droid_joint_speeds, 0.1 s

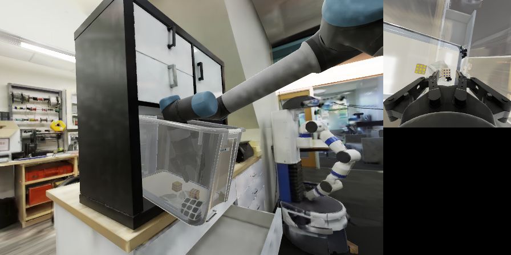R joints -182 -49 68 -104 -106 80, 729 43 118, -8 -27 -96, -98 -13 12, 46. Camera 398 527 281, 55 -83 4, -83 -55 -6

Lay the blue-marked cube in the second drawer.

[-0.01, 0.07, 0.02, -0.06, 0.02, -0.01, 0.46]
